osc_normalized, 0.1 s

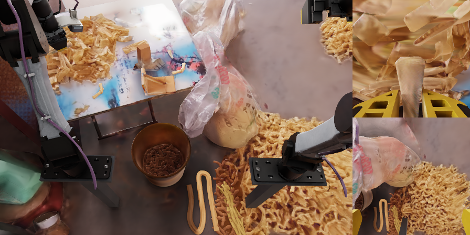R 279 -355 317, 50 -1 -87, 1 -100 2, 93. L 421 439 89, -1 1 -100, -82 -57 0, 17. Camera -244 0 718, 51 2 -86, 2 -100 -1

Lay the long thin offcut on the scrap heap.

[0.000, 0.000, 0.000, 0.000, 0.000, 0.000, -1.00, 0.026, 0.003, -0.018, 0.001, 0.002, -0.017, 1.00]
